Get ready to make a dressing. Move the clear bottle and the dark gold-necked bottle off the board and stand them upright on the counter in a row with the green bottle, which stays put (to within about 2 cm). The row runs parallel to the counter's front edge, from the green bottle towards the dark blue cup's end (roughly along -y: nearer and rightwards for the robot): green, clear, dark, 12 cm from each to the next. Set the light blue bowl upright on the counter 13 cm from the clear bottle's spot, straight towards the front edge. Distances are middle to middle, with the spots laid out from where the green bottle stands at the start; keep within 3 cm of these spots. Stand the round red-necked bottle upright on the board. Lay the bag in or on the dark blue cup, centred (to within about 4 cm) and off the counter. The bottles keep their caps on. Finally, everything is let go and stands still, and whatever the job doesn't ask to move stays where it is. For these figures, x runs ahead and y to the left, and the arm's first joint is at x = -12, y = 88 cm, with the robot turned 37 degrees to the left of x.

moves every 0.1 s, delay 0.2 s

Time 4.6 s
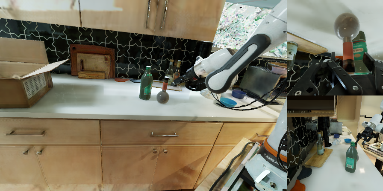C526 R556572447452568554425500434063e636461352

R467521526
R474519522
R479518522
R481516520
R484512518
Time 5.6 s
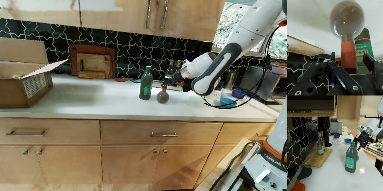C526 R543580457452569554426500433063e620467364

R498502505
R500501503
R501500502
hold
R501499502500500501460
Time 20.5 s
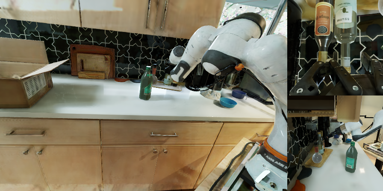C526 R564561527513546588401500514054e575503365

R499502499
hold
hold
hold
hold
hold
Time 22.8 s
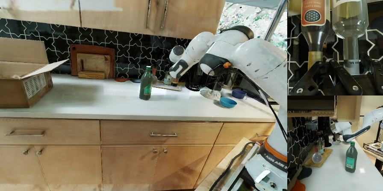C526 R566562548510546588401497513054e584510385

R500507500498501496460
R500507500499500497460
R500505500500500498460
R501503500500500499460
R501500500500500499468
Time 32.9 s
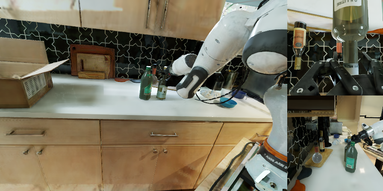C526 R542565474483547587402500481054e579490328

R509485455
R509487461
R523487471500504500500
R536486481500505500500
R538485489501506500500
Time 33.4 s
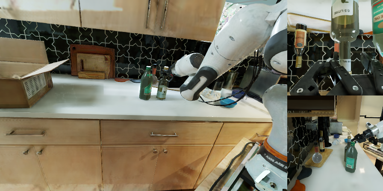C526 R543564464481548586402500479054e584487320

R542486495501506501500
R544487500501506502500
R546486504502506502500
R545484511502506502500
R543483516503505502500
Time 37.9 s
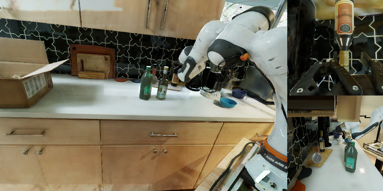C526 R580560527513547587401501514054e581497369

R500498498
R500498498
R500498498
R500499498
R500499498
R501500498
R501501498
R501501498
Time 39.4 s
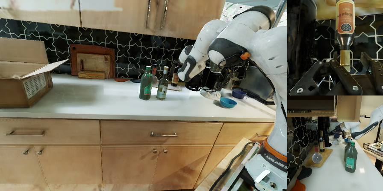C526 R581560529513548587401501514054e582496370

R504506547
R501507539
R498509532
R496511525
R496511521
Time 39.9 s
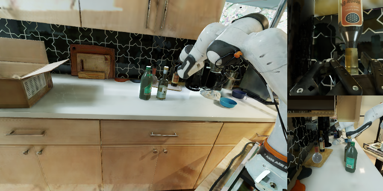C526 R584560541513548587401499515054e587499381

R497511518
R499511516
R500510513
R500510511
R499510510
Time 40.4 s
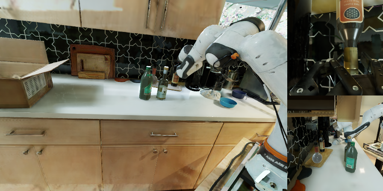C526 R584561545512548587401499514054e588501384

R499511509
R499511509501499499460
R500510508501500499460
R500506506501500500460
R499502504501500500460
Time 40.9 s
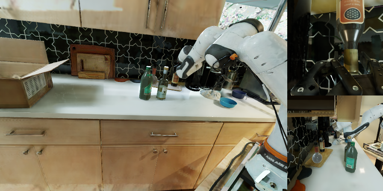C526 R584562547512548587401500514045e588503385

R498500502501500501469
R499499500501500501473
R500499499501500501473
R499499499500500501473
hold
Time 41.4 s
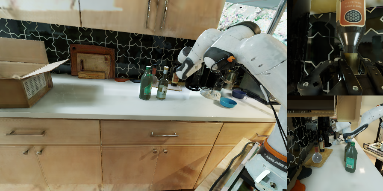C526 R584563548513547587401501514026e588505387

hold
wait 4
R499492499
R499486499
R499479499
R500472499
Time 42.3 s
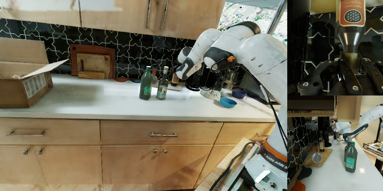C526 R584563548513547587401501514026e588505387

R501474498
R502478498
R503484498
R504489498
R504490497
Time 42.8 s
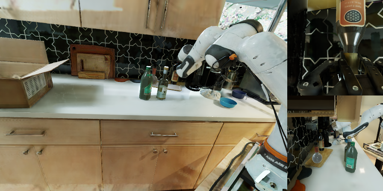C526 R582559549511547588401499513026e589503387

R504490497
R503490498
R502492498
R501495498
R501499498
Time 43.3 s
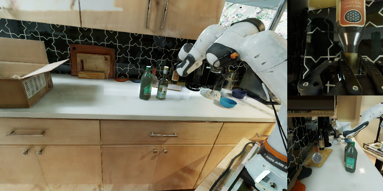C526 R583557548512547587401499514026e589501386

R501501498
R501502499
R502502499
R502501500
hold
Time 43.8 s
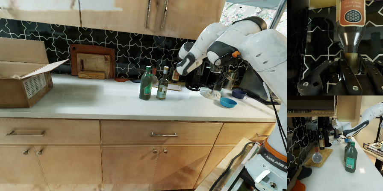C526 R583556548512548587401500514026e590500386

hold
hold
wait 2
R497501489
R495501477501499500490
R493501463501498501490
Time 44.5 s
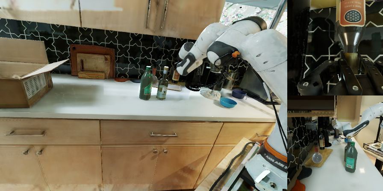C526 R584556548513548587401501514026e589500385

R491502454501497502490
R492502449501497503490
R494501446500497504490
R495500445500497504490
R495499445500498504490
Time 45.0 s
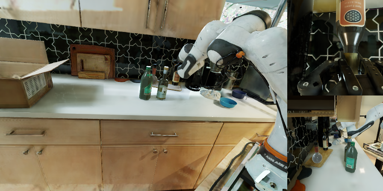C526 R581557536511547588401504511026e585497375

R497498459500498504490
R496498460500498504490
R496497459501498504490
R495495455501497504490
R495495464501498503490
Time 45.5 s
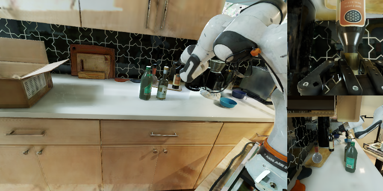C526 R579558519509548587400503508026e582491362

R494496462501497503490
R494495460501497503490
R493494456502496502490
R495493466501497502490
R494493464501497502490
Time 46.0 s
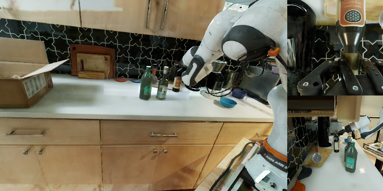C526 R577559504506548587400502506026e581488350

R494492463502497502490
R493491460502496502490
R494492468502496502490
R494495471502497502490
R495496477503497502490
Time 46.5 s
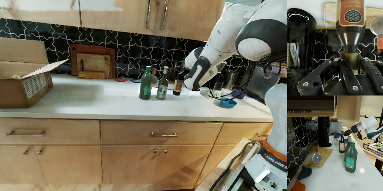C526 R575560489504549587400502503026e582486338

R496496481503497502490
R496494484503498502490
R497492488504498502490
R497493494504498502490
R497494499504499502490
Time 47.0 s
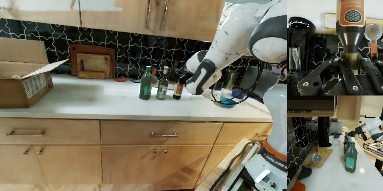C526 R574563479502550586400502501026e584485330

R497495503504499502490
R496497504504499502490
R495499505504499502490
R496499506504499502490
R497499506504500501490
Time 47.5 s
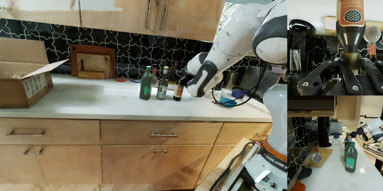C526 R574565477501550587400502500026e584485329

R497499506503500501490
R497499506503500501490
R497499506503500501490
R497499506503500501490
R498499505
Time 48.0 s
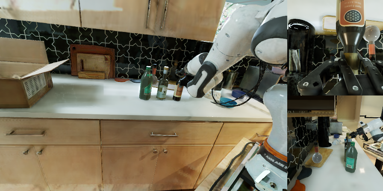C526 R574565477500549587400501500026e583485329

R498499505
R498499503
R499499502
hold
hold
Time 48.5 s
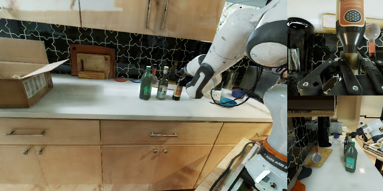C526 R573565478500547588400500500026e582487330

hold
R500499500500500500527
R500499500500500500527
R500499500500500500527
R500499500500500500520
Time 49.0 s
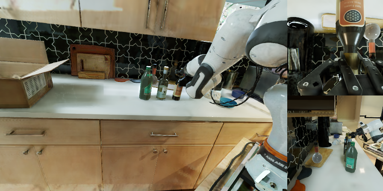C526 R573565478500547588400500500030e582487330

R500500499500500500510
hold
hold
hold
hold
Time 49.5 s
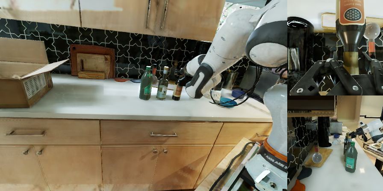C526 R573564478500547588400500500054e582487329

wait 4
R501497488
R501495477
R501491463
R501490453
R503493461
R519496469494501499500
R536498478490502499500
R539499485489503500500
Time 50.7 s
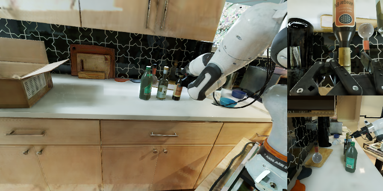C526 R572561467498546589400499498054e587485319

R540507492485501501506
R539515497483500502506
R541517501481499502505
R540521507480499503500
R538523510480499503500
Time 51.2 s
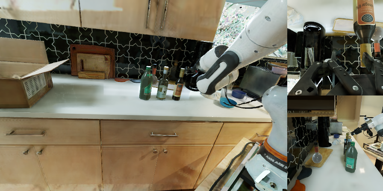C526 R588557465503554584400501503060e598476316

R535524513481498503500
R531524518481498503508
R528522523482498503508
R526521526483499503506
R526519529483499503500
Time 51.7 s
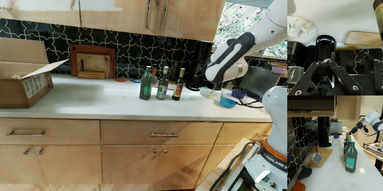C526 R606563469504571571400501505065e614465329

R528518530484499503500
R531517532484499502500
R533517533484500502507
R534516534484500502507
R535515534485500502505
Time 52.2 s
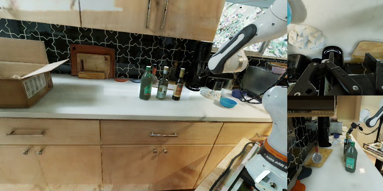C526 R618570477503583555400500505069e626461344

R536515534485500502500
R537515534485501502500
R536515534485501502500
R537515535485502502508
R538515535485503502508
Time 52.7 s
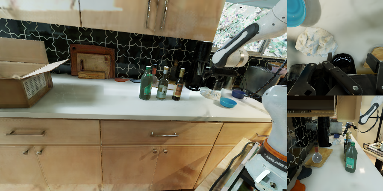C526 R631577487502592539400501505075e638462360

R538515535485503502506
R538514534486503501500
R536513532487503501500
R532511529489503500500
R527508525491503499500
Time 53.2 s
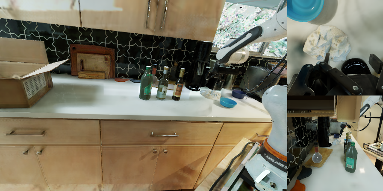C526 R644582496500598521400499505083e654469375

R521506520492503498500
R517503517493502498505
R515501514494502497505
R515500513495502497505
R516500511496502496500
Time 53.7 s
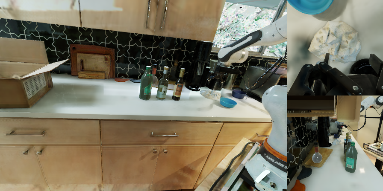C526 R651586502498599512400497507083e662476384

R516500510496502496500
R516500509496501496500
R516499509496501496500
R514498508497501496500
R512497507498501495500
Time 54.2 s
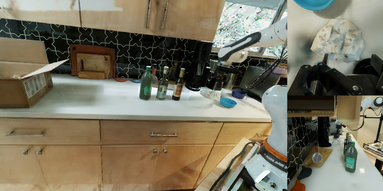C526 R654588505497600507400496507088e665480388

R510497505498501495500
R509496503498501495500
R509495503499501495500
R510495502499501495500
R508496502499502496500
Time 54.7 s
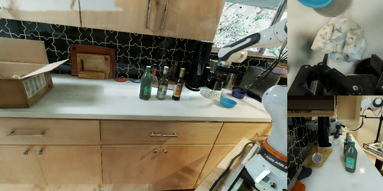C526 R655588506497600506400496507088e666482390

R505497501499502497500
R502499501
hold
hold
hold
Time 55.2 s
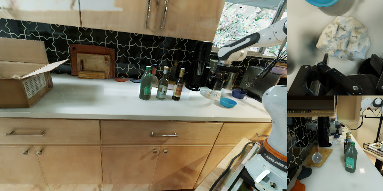C526 R657587507501600505400501508088e665482390

hold
hold
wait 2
R501511500
R502523500
R502537500
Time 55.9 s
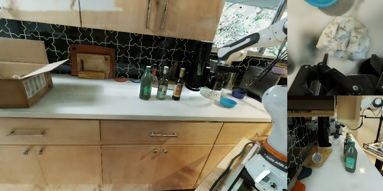C526 R657588507501600505400501508088e666483391

R501547502501501501500
R499537503
R497532503503500502500
R497526502503500501500
R497521502503500500500
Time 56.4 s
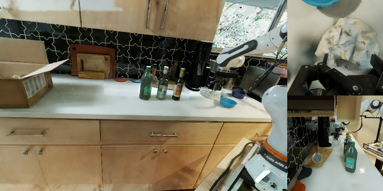C526 R659600506501600502400501509088e668487394

R497518501
R497514501
R497511501
R498508501
R498507501
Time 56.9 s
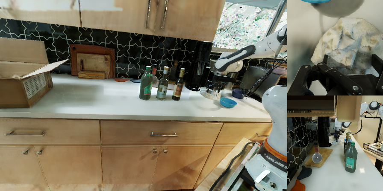C526 R658607507501600503400501509088e670491397

R498506501
R498505501
R498503500503500501482
R498502500503500501482
R498499500502500501466
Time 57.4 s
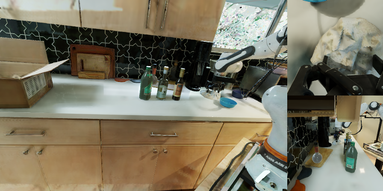C526 R658608507501600503400501509087e670491397

R498498498502500501477
R498500498501500501460
R498501497501500501460
R498502496501500501460
R498502496501500501460
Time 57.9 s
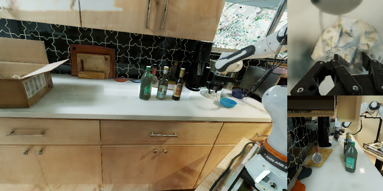C526 R658607508502600504400501509050e670491397

R498502496501500501460
R498502496501500501460
R498502496
R498502496
R498502496
R498502496
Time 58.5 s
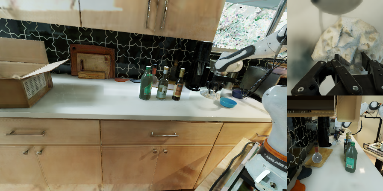C526 R658607508502600505400501509049e670491397

R498502496
R498502496
R498489497
R499477497
R508458500499497501490
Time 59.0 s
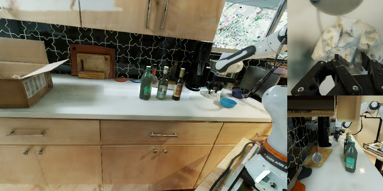C526 R658607507501600506400501509049e670490396

R519440502499495500490
R532440504499490499490
R541447506499487499490
R544458508499485500490
R544467509499484501490
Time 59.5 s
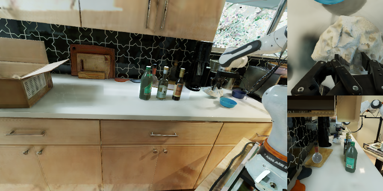C526 R663596507501600506400501504049e672486392

R540473510499485502490
R533477512499486502490
R526481513499488503490
R519484513499490503490
R516485513499492503490
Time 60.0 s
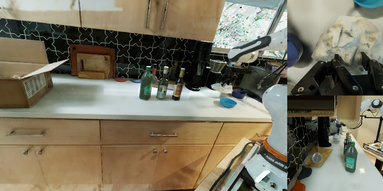C526 R679587507502600506401503488049e676486388

R514486512500493502490
R513486511500494502490
R513486510500494502490
R513486509499494501490
R513486509499495501490
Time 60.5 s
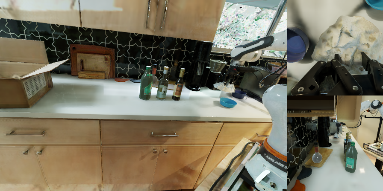C526 R684585508500600506402501480049e679487389

R513486510500495501490
R511488509500496501490
R509489509500496501490
R507490508499497501490
R505490508
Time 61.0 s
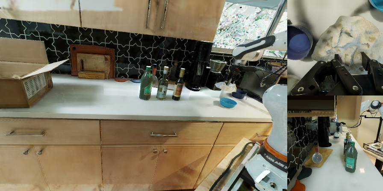C526 R687584509500600506403501477049e680488389

R505490508
R505490508
R506491508
R506492508
R504495506
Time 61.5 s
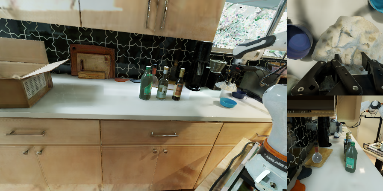C526 R687583509498600504403500475049e680489389

R501497504
R499499502
hold
hold
hold
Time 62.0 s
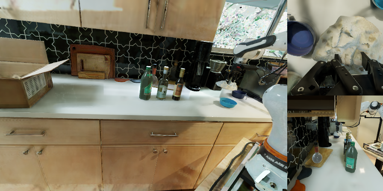C526 R688581511498600505403499474049e681491390

R501500499
R502500499
R502500499
R502500499
R502500499
R502500499
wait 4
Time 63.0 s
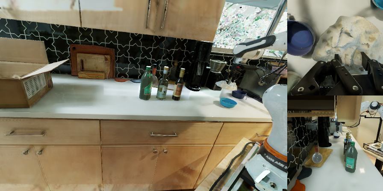C526 R688582511498600505403500474049e681491391

hold
R510500502
R521501504500499500490
R534503507
R542506510500497501490
R542508512501496502490
R543510514501495502490
R544511515501495503490
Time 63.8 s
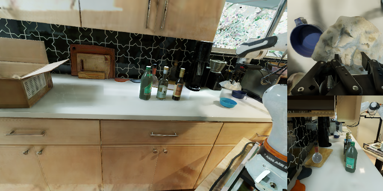C526 R698581512501600504403502475049e683494391

R544510516500495503490
R544512517500495503490
R540514518501495503490
R535515518501496502490
R524513515501497502490
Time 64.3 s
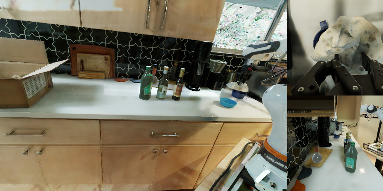C526 R716583515501600504404502471049e687503396

R515516512501497502490
R509518510501497502490
R508519508501497502490
R507517507501497501490
R505513505
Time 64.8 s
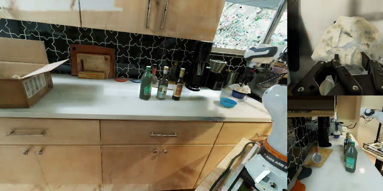C526 R724588518500600504405501470049e688513401

R503511505
R502510505
R502511505
R502512505
R502513505
